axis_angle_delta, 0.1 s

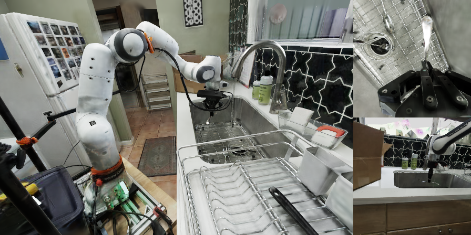R 626 -118 245, -1 5 -100, -27 96 5, 6. Camera -122 -626 682, 60 67 -44, 70 -70 -13

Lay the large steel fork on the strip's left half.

position: -4.8 3.9 4.7; rotation: -0.13 0.06 0.99 11.3; gripper: 0.0
